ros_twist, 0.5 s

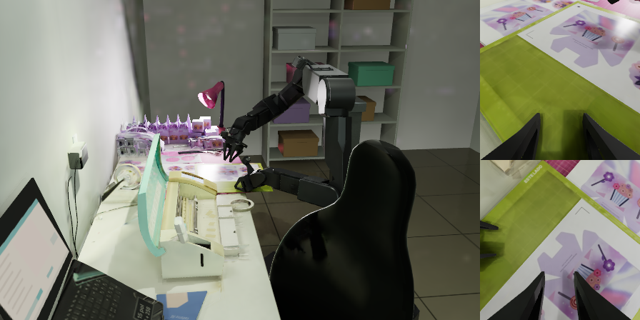R 370 -171 93, 43 35 -83, 67 -74 4, 32. L 327 -44 16, 59 -63 -50, -74 -67 -2, 45. Camera 502 1789 805, -9 -94 -34, -100 9 0

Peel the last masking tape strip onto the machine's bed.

right_twist: {linear: {x: -0.041, y: -0.094, z: -0.020}, angular: {x: 0.02, y: -0.02, z: -0.09}}
right_gripper: {position: 0.033}
left_twist: {linear: {x: 0.000, y: 0.001, z: 0.000}, angular: {x: 0.00, y: 0.00, z: 0.00}}
left_gripper: {position: 0.045}
